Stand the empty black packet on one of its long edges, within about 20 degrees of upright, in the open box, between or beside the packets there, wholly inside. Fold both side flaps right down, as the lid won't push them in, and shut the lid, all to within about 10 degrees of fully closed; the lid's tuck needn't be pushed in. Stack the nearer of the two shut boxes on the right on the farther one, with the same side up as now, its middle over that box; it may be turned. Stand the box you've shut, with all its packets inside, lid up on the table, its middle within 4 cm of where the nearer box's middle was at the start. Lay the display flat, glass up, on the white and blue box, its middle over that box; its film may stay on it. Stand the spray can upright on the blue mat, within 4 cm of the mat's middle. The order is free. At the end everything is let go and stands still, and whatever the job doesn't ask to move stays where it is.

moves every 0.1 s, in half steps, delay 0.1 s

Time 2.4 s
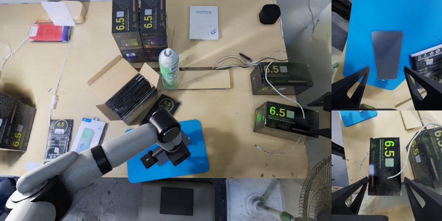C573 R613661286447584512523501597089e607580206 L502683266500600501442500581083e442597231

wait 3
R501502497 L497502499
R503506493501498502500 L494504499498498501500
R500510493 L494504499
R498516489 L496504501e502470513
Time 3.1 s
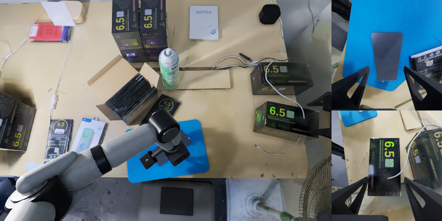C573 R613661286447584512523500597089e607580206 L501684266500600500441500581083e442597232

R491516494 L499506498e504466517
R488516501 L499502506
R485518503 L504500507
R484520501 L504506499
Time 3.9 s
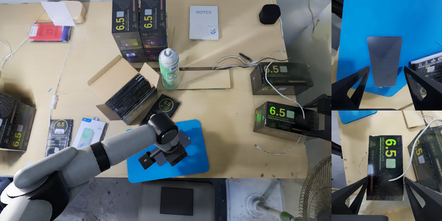C573 R612664286448584512523500597089e607581206 L499688265498600500441499580083e443592234

R500500500 L500500500500500500500
R501496504 L501502494
R501494502 L505500497
R497494499 L506500498
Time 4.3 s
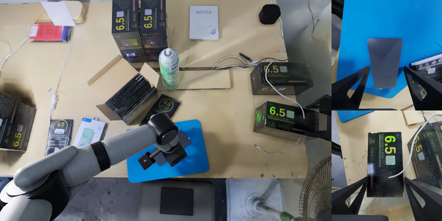C573 R613664285449585512525501597089e607581206 L498688265498600500440499580083e444592234

R497496499 L506498498
R496496498 L509498499
R496496498501496502500 L512498499501502497500
R496496498501496504500 L513500501
R498498497 L516498502501500494500
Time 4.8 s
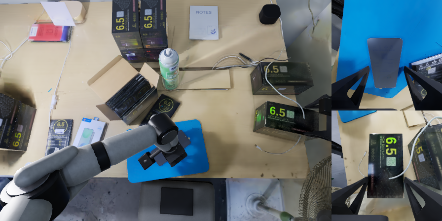C573 R613664285448585512523500597089e607581206 L499688265498600500441499580083e444592234

L513498501
R496502498 L506500498e505494504
L504500499e505494504
hold
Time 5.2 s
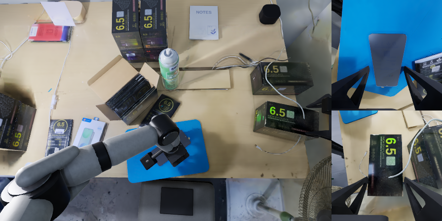C573 R613663285447584512523500597089e607581206 L501688265500600501441500581083e444592234

hold
hold
hold
hold
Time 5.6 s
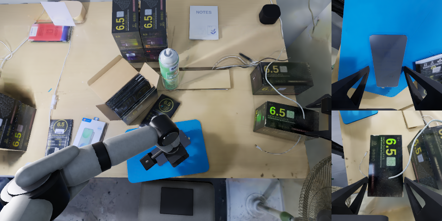C573 R613663285447584512522500597089e607581206 L500688265500600500441500581083e444591235

hold
R499504498
R499504498
R498506497
R498504497
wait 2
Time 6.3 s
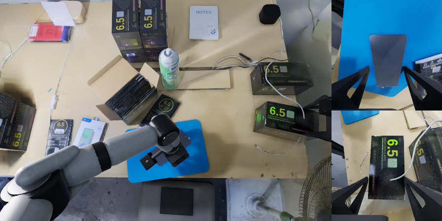C573 R612664285446584511521501598089e607581206 L501688265500600500441500581083e444591235

hold
hold
hold
hold
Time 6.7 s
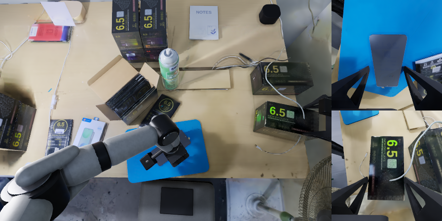C573 R611664285446584512522500598089e607581206 L501688265500600500441500581083e444591235

R500506500 L501500502
R497508499 L499502503499500503500
R497510499500502500500 L501502504
R499510498 L501502504
R498514497497502499500
R497516495 L498498504
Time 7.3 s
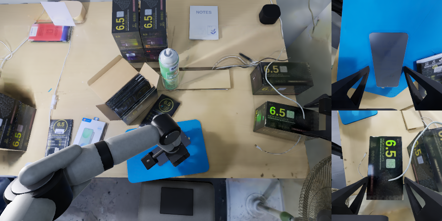C573 R612664286447584513523499597089e607581206 L501689265500600500441500580083e445591235

R492520496 L497498502
R489522495497502499500 L497498502
R483528497 L498498501
R479532494 L499496503e503488505
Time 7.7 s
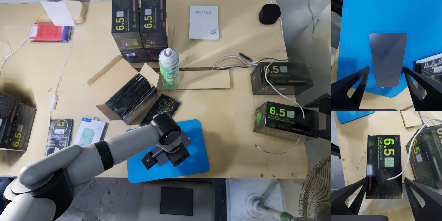C573 R613664287448584515525498597089e607581206 L501689265500600500441500580083e445591235

R474538493 L499496503e503488505
R466540496
R500500500500500500500 L500500500500500500500
R500500500 L500500500
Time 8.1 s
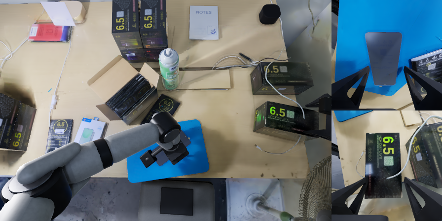C573 R614664287449585515526498597089e607581206 L500688267498600501441498581083e446590236

R490506499
R494500499 L502502496
L501502494
L501502494
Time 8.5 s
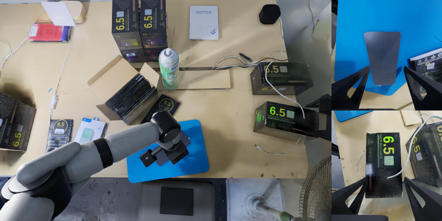C573 R613664286449585515525498597089e607581205 L500687267498600501441498581083e446589236

L502502496
hold
hold
R494478502497498488500 L502500496
R489454502495498477500 L502500496
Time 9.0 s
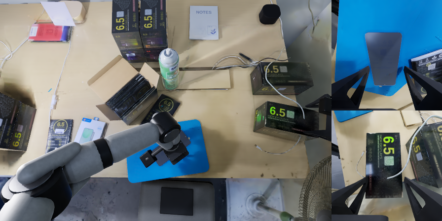C573 R613664286450586514525499597089e608580205 L500688267498600501441499581083e446589236

R478450507494498466500 L502500496
R487454513495502456500 L503500493
R477468515491498446500 L501502494501500497500
R466482518489498443500 L503500493
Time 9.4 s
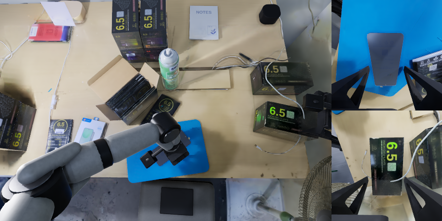C573 R608659285473596506525501597089e609569203 L500688266499600500441499580083e446589236

R455486523489498440500 L499500496
R440486525489494443500
R439486524488494446500
R442486524490496444500
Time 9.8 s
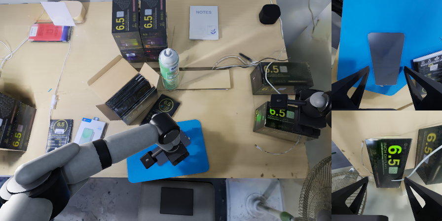C573 R601658286517598494525501597089e603567211 L501688266500600500441500580083e445589236

R449490524490496452500
R453492524491496458500
R474498519496498472500
R487506513498498482500
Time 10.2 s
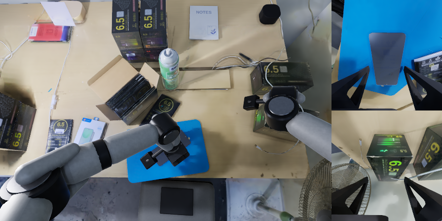C573 R593659288548587487523502597089e591570224 L501687266500600500441500581083e445589236

R504514507499500491500
R516520499
R512512499e495498503
R506506501e495492503
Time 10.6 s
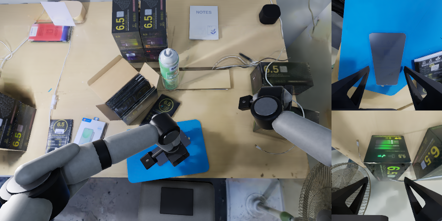C573 R593661289553584486524501597089e587572227 L501687266500600500441500581083e445589236

R503498505
R496492512
R497494509
R498494508
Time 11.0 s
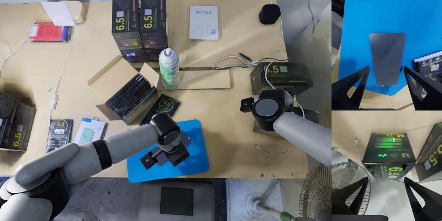C573 R594662288553583485524502597089e587572227 L501688266500600500441500581083e445589236

R499496506
R499498503
hold
hold
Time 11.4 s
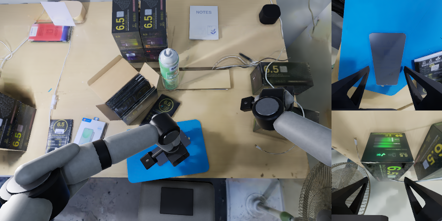C573 R594662288553583486524501597089e587572227 L501688266500600500441500581083e445589236

R499502503
R501504504 L500502500
R501508502 L498504501
R503512501501500502500 L498504501501500502500
R506514498 L497504502
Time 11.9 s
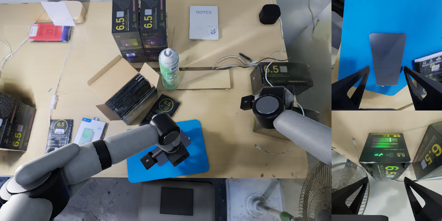C573 R594661290553584487523500597089e586572227 L501688265500600500441500581083e445590235

R509518492
R511518491
R512518492
R513518494
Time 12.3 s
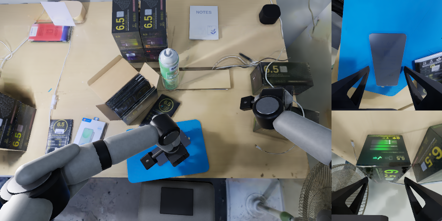C573 R595664290553584488523500597089e587574227 L501688265500600500441500581083e445590235

R513520491
R513522491
R515524490
R518526491
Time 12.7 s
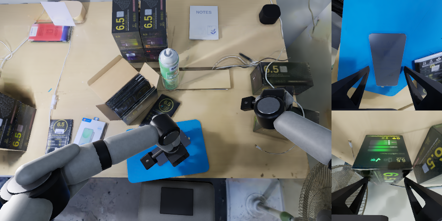C573 R596665290552585488523500597089e587575227 L501688265500600501441499581083e445590235

R518532488
R500500500500500500500 L500500500
R500500500
R503502498
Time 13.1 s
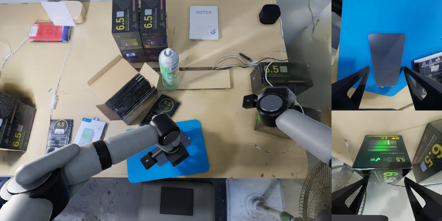C573 R597665292552585488524499597090e587575227 L500688266500600501441499581083e445590235

R505504497
R506504494
R506504494
R502498496
R499494496
R499494496
R499496491
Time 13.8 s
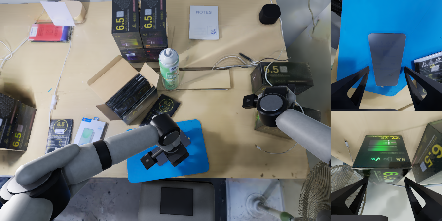C573 R597665292552585488524499597090e586575227 L501688266500600501441499581083e445590235

R499498488499504498500
R500502486496504498500
R503504483495504496500
R506504484495504496500
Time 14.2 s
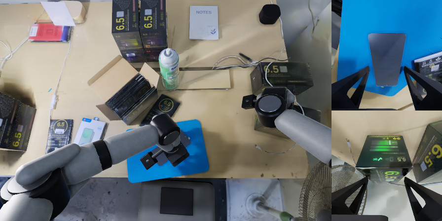C573 R596665291552584488524499597090e586574227 L501688266500600501441499581083e445590235

R511510488
R509514492
R510516493
R509520492
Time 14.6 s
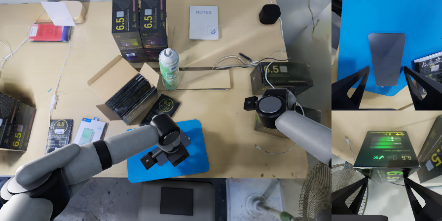C573 R598666289553583485526500597090e586575227 L501688266500600501441499581083e445590235

R510522493
R512522492
R512520492
R509520492
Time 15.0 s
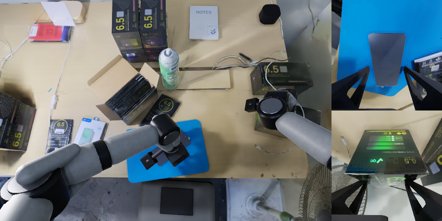C573 R600669289553583485526500596090e586577227 L501688266500600501441499581083e445590235

R510520493
R512522492
R510522493
R507522493
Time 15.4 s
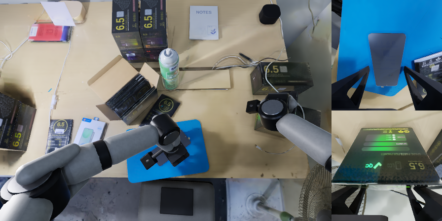C573 R602672288553583485526500596090e586579226 L501688266500600501441499581083e445590235

R506514494
R501508494
R499506496
R499506496
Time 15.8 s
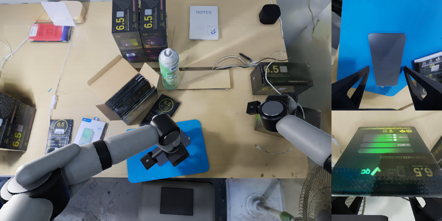C573 R603673288553583485526500596090e586580226 L501688266500600501441499581083e445590235

R499506496
R499504496
R499504496
R499504496
R501504497
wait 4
L500504500
L500506500
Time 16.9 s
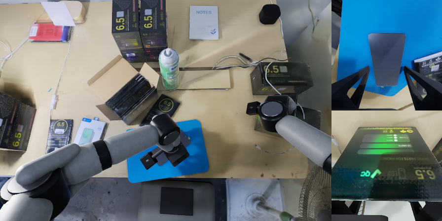C573 R603674288554583485526500597090e586580226 L501688266499600501441499581083e445590235

L501508497
L500510500
L500506500
L500506500
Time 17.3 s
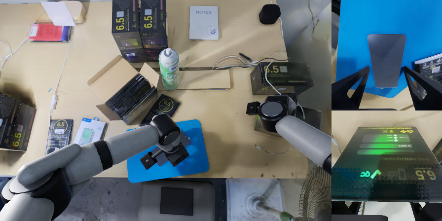C573 R603674288554583485526500597090e586580226 L500689266499600500441499581083e445590235

R500498500500500500460 L502506499499500498469
R500498500500500500460 L502506499499500498469
R500498500501500502460 L499506498500500500482
R500498500501500502460 L499502496500500500489
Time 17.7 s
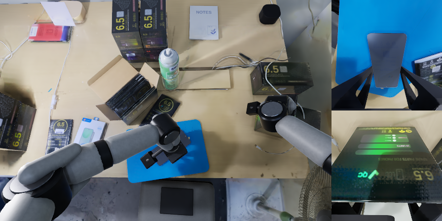C573 R603674288554583485526500597080e586580226 L501689266500600500441500581064e446590236

R497500499500500500460 L499500496499500498489
R496500501500500500460 L501500497500500500489
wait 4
R501472497 L501474497
R498444494 L499450498
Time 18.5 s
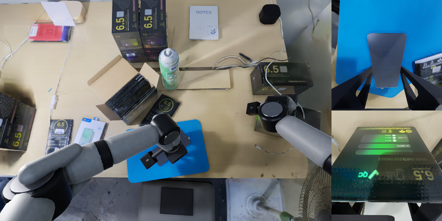C573 R603674287553583485525501597080e587579226 L501689265500600500440500580064e445590235

R498412497 L483442497500498500490
R518380510507502496490 L465446502502492499490
R529362522510500493490 L427468488500484500490
R524364522508498494490 L404484482501478502490
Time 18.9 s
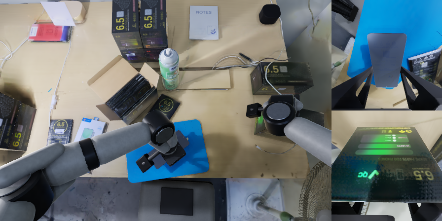C573 R599661283551584483524505597080e591570223 L497680263500600499438501578064e438584234

R517396537505486497490 L389494477501474502490
R513420556505472497490 L386498472500474500490
R514450582508458497490 L386498470500474500490
R517466606509448496490e489486509 L387498467497474499490
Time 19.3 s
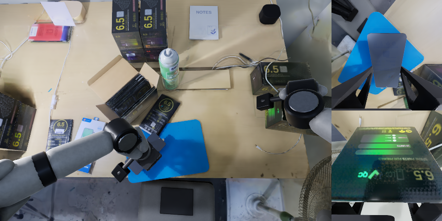C573 R600646289552585490510506599080e594559221 L475678259499600501425499567064e423577225

R518476618509444496490e483496518 L390498465497474499490
R512480617507442496490 L390498467499474498490e446466437
R508480617509442496490 L391500476499476498490e457472442
R500486613509442499490 L392500490500476500490
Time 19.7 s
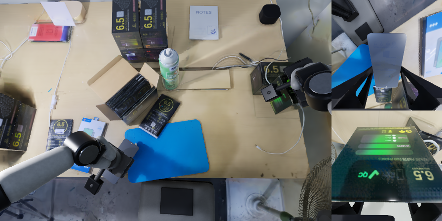C573 R605645309552585513471503596080e591560223 L453678252500600499415500552064e412569214

R502494590506456498490 L395500512502474499490
R504498572505466497490 L393498535503474501490
R501502545503480498490 L398500548503476501490
R496506527503490498490 L413504550500480500490
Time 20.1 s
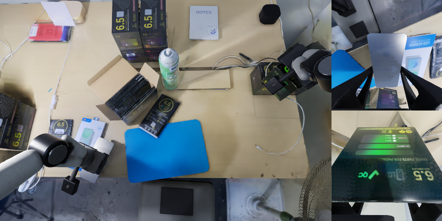C573 R605648324545585528445502584080e586564229 L433678255500600500407500536064e409566209

R498506518505496497490 L434512541500484500490
R497512514 L457516533499488498490
R497508509 L481524515499494498490
R496502508 L491528508
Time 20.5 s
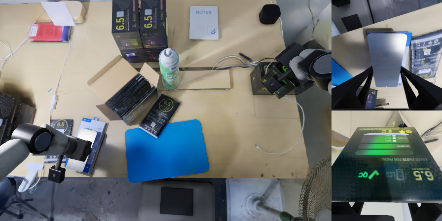C573 R605650326545584530443501582080e583566231 L419681263499600500403499525064e409569211

R494500506 L502530503
R496498508 L504528507
R497498507 L504516507
R494498506 L504504507
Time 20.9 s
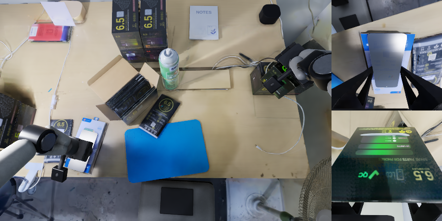C573 R605650326545584530443501582080e583566231 L418686263499600499403499525064e411574212

R494498506 L502498506
R498498504 L502498506
L502498506
L502498506
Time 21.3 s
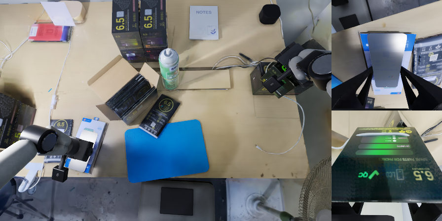C573 R605650327546584531443501582080e583567231 L418687263499600499403499525064e411574212

L502498506
L501498504
hold
hold
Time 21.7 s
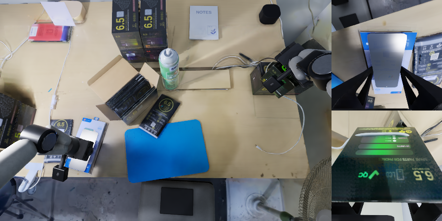C573 R605650327545584531443501582080e583567231 L418687263499600500403500525064e411574212

hold
R498500501500500500514 L501500502500500500516
R500500500500500500511 L500500500500500500516
R500500500500500500510 L500500500500500500512
hold
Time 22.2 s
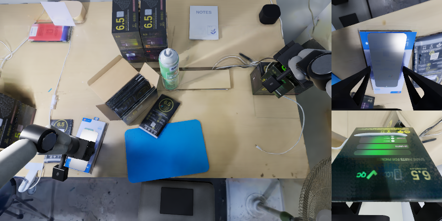C573 R605650327545583532443500582088e583567231 L418687263499600500403500525077e411574213

hold
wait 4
L500478500
L500454500
R494488494 L500426500500498500500
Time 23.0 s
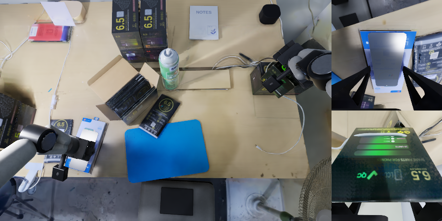C573 R605650327545583532443500582090e583566231 L419685264500600500403500525078e410573212

R489476491 L496412498498496501500
R483468489 L506424501498476501500
R490462492 L517438511498456501500
R488460493 L530454516498442501495
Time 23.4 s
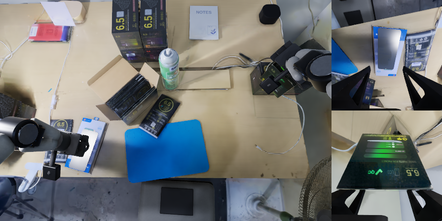C573 R601647325545584531442501581090e585564229 L420670265500600501401500513078e408562209

R489460491 L537464519498434501495
R488454486 L539464527500430500493
R486450486 L537468519497430499500
R483444482 L535468520498428501494
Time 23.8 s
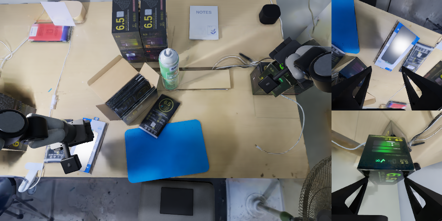C573 R596640323544584532441500581090e588559226 L427662270501600501406501465071e408558208

R484444479 L537466519498428501500
R496464486 L540466517497430499494
R508484494 L538468518498430497500e494496492
R511500495 L541474518498432489494e495504496
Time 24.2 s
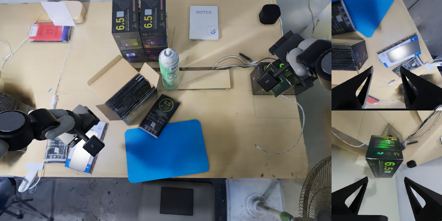C573 R592631321544583533441499581090e590553223 L435656276500600502437501422063e408555206

R510504493 L542482516497434485500
R508504494 L541490511496436476493
R508504494 L550490517502438467495
R507502496 L551490524506438465493
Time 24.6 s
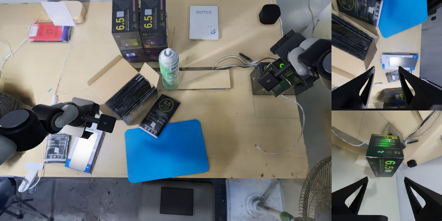C573 R593631321544583533441499581090e590552223 L441651281511599505482507402055e408555206

R505502497 L549494520504438466500
L549496520503438465494
L550494522505440463500
L549496520506442465493
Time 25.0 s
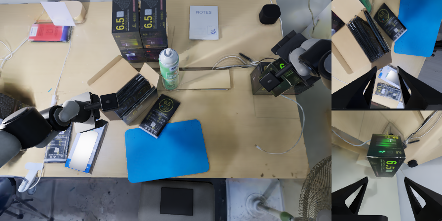C573 R593631321545583532442500581090e590552223 L450649287529593520530511405047e407558207

L548498519504442466495
L545506518502452470494
L544514519502462474500
L539526520501474483500
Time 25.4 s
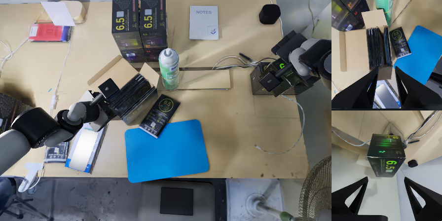C573 R593631321545583532442500581090e590552223 L458649293537585538565505424039e407563208

L535534520499484488500
L530540521500494493500e512556518
L530544521e517558518
L528552517
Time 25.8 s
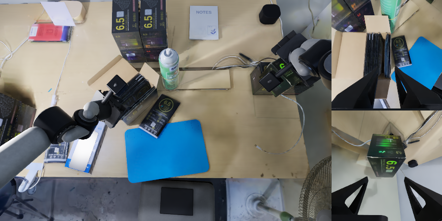C573 R593631321545583532442500581090e590552223 L464655298539581543573502431038e410572212

L527554516
L521530510
L513508501
L504500499
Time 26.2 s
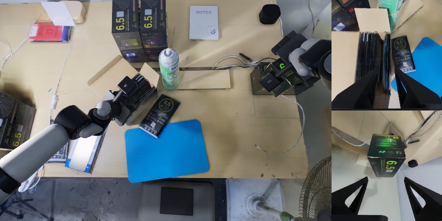C573 R593631321545583532442500581090e590552223 L468663301539582542573501431038e413581215

hold
hold
L497502499
L494504499
